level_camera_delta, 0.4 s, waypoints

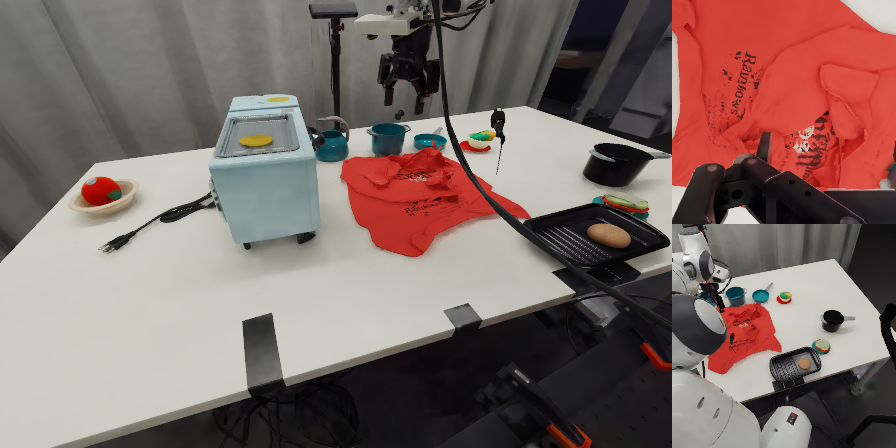R 144 187 645, -2 100 -1, -59 0 81, 88. Camera 404, -2 62 78, 100 3 0

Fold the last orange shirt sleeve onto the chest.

R505500499501500498501
